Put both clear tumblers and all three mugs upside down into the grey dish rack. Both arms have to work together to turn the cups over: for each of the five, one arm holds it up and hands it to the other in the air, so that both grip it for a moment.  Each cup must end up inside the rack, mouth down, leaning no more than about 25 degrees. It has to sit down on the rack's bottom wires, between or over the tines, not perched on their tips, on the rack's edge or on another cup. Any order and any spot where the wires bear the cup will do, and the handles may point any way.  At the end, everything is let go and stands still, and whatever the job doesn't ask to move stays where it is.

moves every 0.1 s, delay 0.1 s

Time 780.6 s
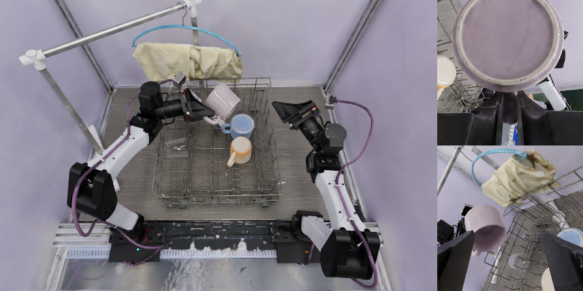C560 R547656373453485587548578539088 L492659370596505527514407466015

R530544490484495496500 L512524463519510514490
R520539492487495497500 L514529462521510516490
R513532496489497499500 L514532460522511517490
R503527499491498500500 L513533460522511517490
R503525502492500501500 L512532461523511517490
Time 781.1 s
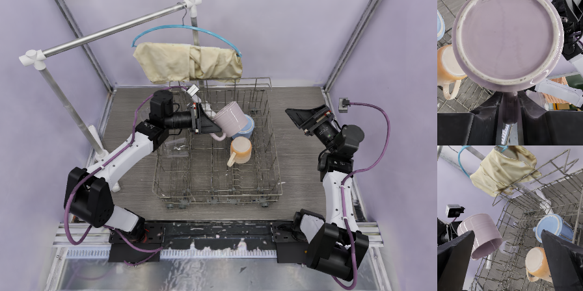C560 R557661369449494586550579536088 L498670361597517519525421445015

R505524504492502501500 L511532463523511517490
R507523505492503501500 L510531463523511517490
R506522505493503501500 L509529466523511517490
R505519504494503501500 L507527469523511517490
R504512502496503501500 L505524472524511516490
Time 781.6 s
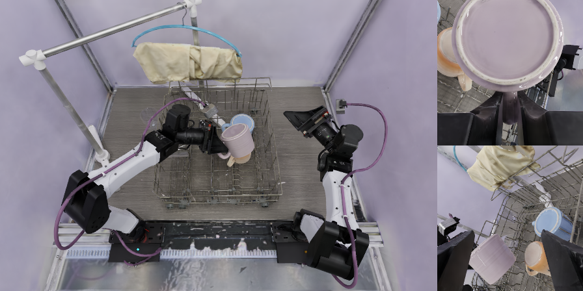C560 R556665369447498585549580533088 L503683350593534514531445423015

R504504502 L504521476523510516490
R503499502 L500513481517508511490
R503497501 L499510484516508511490
R502497501 L499508486515507510490
R502497500 L500506485514507509490
